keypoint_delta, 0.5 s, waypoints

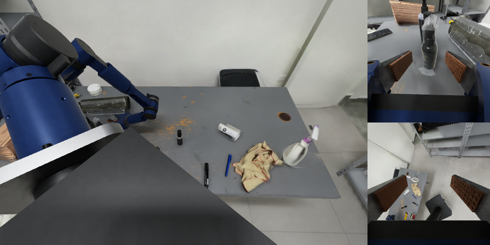R 573 103 -162, 37 81 46, 25 39 -89, 75. L -442 773 591, -85 49 19, 22 1 98, 61. Base. Head 40 51. Camera 871, -1 78 62, 100 1 0

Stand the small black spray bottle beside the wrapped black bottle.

R500500500500500500500500500 L606485498535517529500509532 B500500501 E499500
